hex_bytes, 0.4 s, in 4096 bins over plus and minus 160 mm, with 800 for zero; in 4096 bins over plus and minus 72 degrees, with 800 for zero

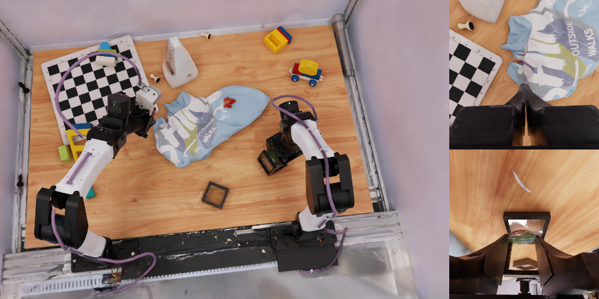R 165 1240 376, -4 100 0, 50 2 -86, 42. L -221 1149 465, 47 67 58, 80 -4 -60, 0. Camera 1274, 0 95 31, 100 0 0

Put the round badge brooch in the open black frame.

803803804800800800A587C37FA8178077EB7F7FFF
